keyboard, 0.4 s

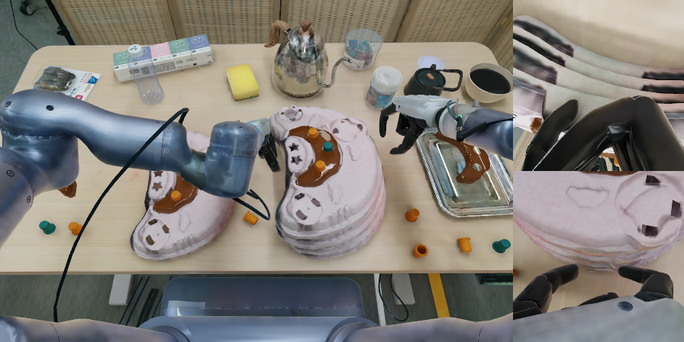R 267 571 413, -36 92 -19, -18 13 98, 42, tips 1 95 119, -10 128 143, -19 80 94, -33 81 77, -49 81 65. L 34 605 386, 67 72 -18, -7 31 95, 38, tips 15 92 117, 36 124 139, 34 77 90, 45 78 69, 61 79 61. Camera 700, -1 86 52, 100 1 0

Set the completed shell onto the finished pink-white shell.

R> a3 f12 s1 x2 L> z6
